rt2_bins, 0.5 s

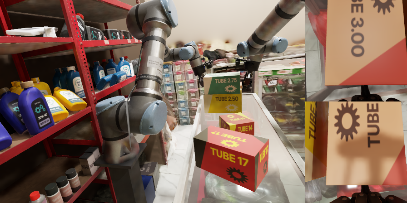R 628 -139 90, 3 28 -96, 99 -12 0, 0. L 656 83 88, -3 -28 -96, -99 11 0, 0. Camera -561 1 405, 89 35 -28, 32 -94 -15

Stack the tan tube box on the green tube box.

0 128 129 134 128 128 128 255 128 127 133 128 128 128 254
